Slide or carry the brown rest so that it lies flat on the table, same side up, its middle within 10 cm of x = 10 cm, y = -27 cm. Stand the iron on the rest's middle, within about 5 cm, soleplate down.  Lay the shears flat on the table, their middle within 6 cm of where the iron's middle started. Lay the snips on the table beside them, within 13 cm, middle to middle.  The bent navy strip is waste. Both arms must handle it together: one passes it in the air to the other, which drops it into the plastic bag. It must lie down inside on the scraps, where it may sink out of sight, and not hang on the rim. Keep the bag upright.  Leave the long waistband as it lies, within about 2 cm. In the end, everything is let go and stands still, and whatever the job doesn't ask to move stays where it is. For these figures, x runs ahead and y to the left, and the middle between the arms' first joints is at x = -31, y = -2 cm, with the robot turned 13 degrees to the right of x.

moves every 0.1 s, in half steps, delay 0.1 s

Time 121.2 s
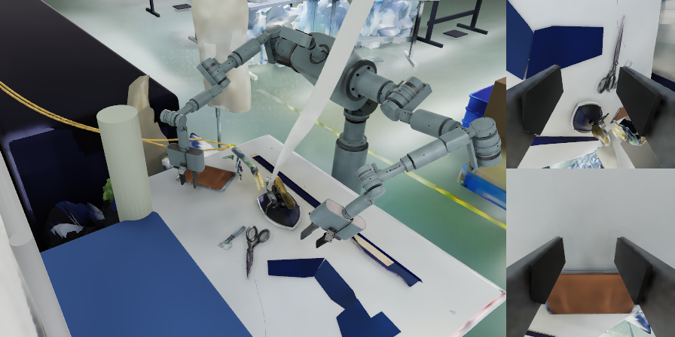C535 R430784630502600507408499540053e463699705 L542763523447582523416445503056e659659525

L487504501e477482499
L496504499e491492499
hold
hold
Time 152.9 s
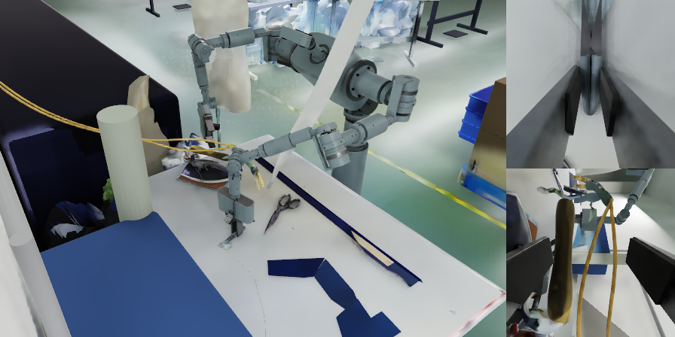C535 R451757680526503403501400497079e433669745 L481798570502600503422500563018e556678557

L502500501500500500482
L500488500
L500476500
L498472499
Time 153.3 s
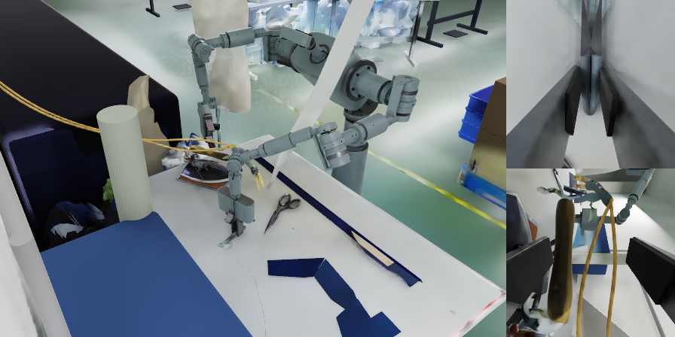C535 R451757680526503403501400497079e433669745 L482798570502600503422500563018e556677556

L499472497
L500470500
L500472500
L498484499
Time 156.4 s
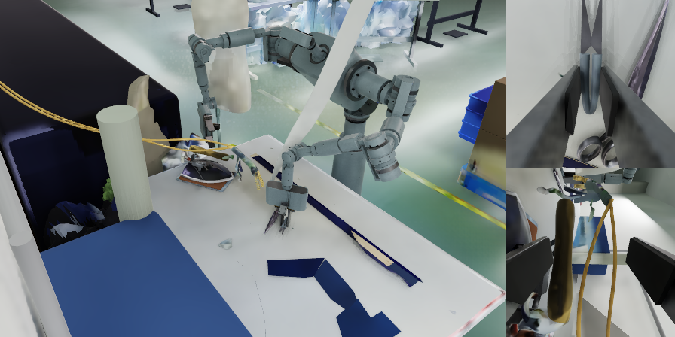C535 R451757680526503403501400497079e433669745 L528796580501600503406500534018e587673531

L500518500
L500508500500500500514
L502502501500500500514e504510498
L500500500500500500508e505510496
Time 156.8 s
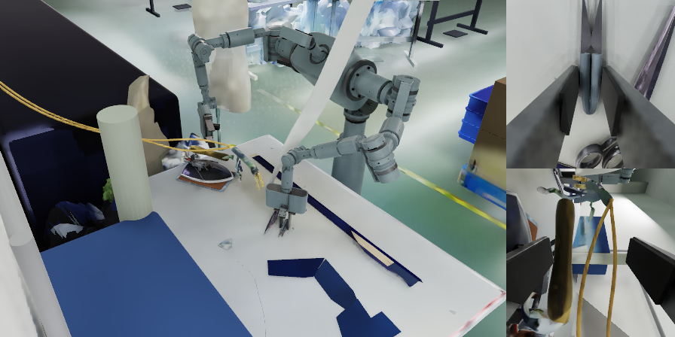C535 R451757680526503403501400497079e433669745 L528799580501600503406500534027e587675531

L500502500
hold
hold
L500488500500500500512
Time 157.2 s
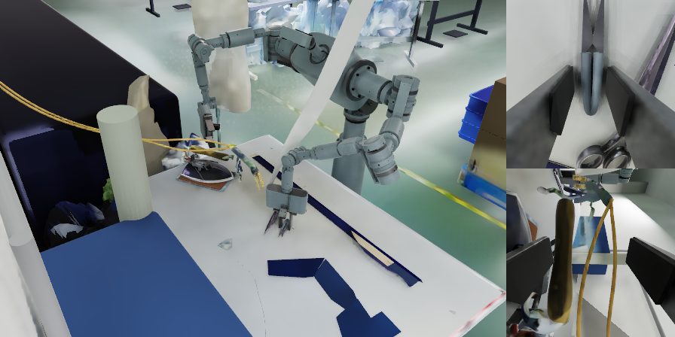C535 R451757680526503403501400497079e433669745 L528799580501600503406500534032e587676531

L500476500500500500512
L498470499
L500472500
L500472500
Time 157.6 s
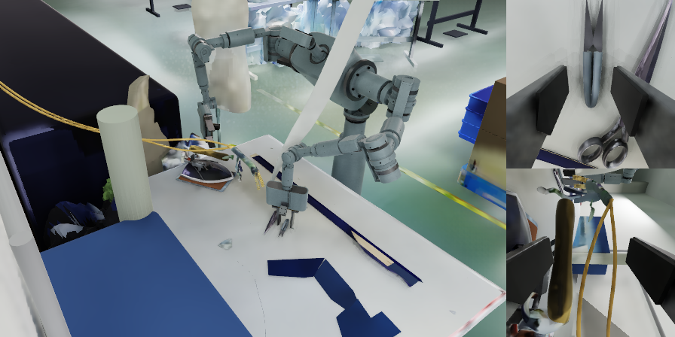C535 R451757680526503403501400497079e433669745 L528795580502600503406500534044e588674530

L498472499
L498484499
L498496499
hold
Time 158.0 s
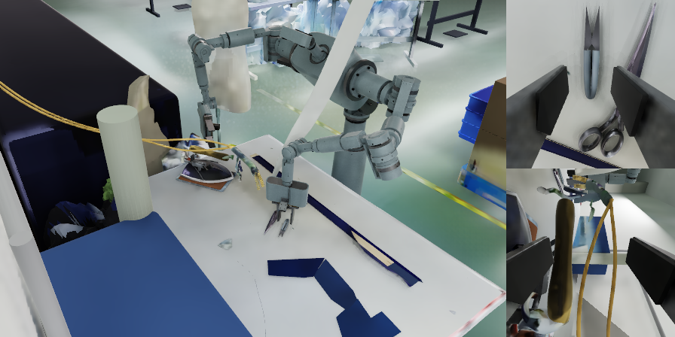C535 R451757680526503403501400497079e433669745 L528790580501600503406500534044e589671530

hold
L495502489500498500500e500502500
L478506457499492497500e500502500
L461510414498484496500e497502501
L452512381495476497500e497500501
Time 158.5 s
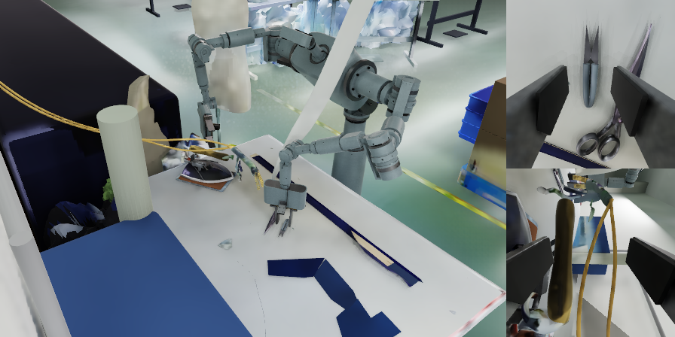C535 R451757680526503403501400497079e433669745 L525791573502600503405501530044e589671530

L447506359496472499500e497500501
L452500348497472501500e500502500
L458494350496472502500e500502500
L467490365498476503500e497502501
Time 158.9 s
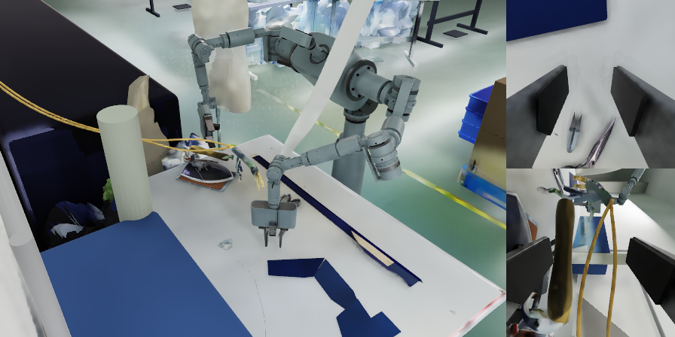C535 R451757680526503403501400497079e433669745 L514791544502600500401502511044e589672530

L479490395499482504500e500502500
L488492435498488503500e500502500
L497496476e500500500
hold
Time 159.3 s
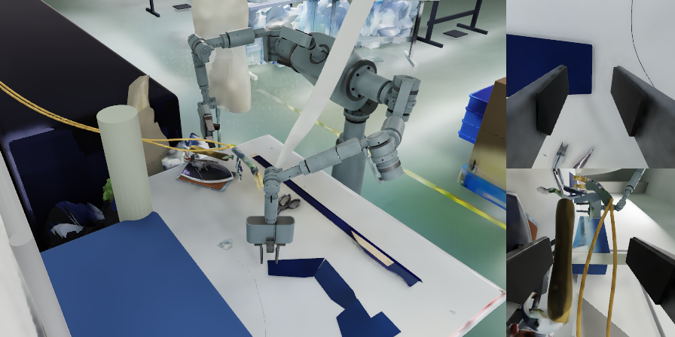C535 R451757680526503403501400497079e433668745 L510789525500600499400500499044e589672530

hold
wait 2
R500488500 L502510501
R500476500 L503520502
R498472499 L503524502
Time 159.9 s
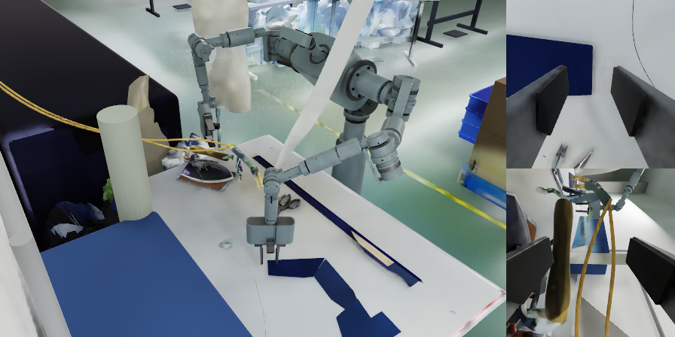C535 R451756680525503403501400497079e434667745 L510791525500600499400500499044e589672530

R500472500 L503524502
R501470498 L503524502
R501470498 L503524502
R498470499 L503524502
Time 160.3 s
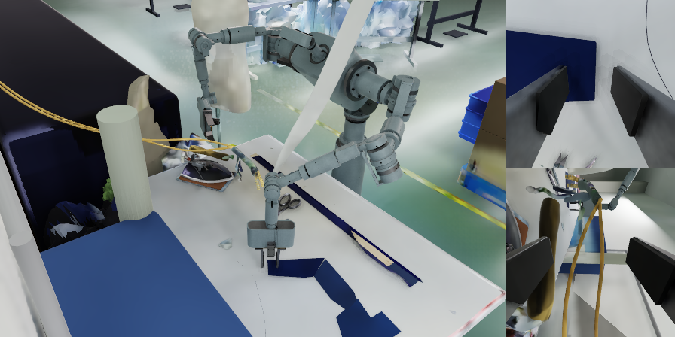C535 R451750680525503403501400497079e434661745 L511796526500600500400500499044e588675530

R498472499 L503522502
R500482500 L502516501
R500492500 L500506500500500500460
L500502500500500500460
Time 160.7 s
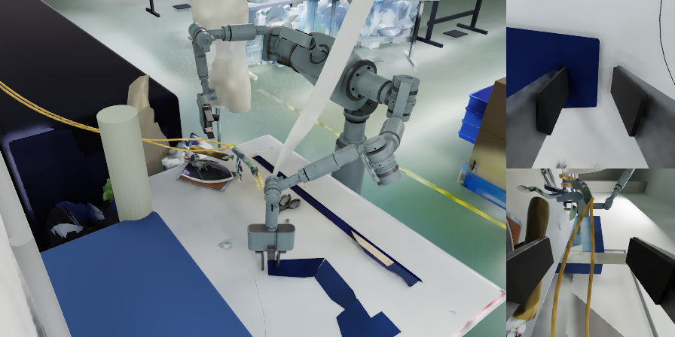C535 R451745680525503403502400497079e435657745 L511799526500600500400500499036e587677531

L500500500500500500472
L503500499500500500491
L501502498500500500492
L500500500500500500492
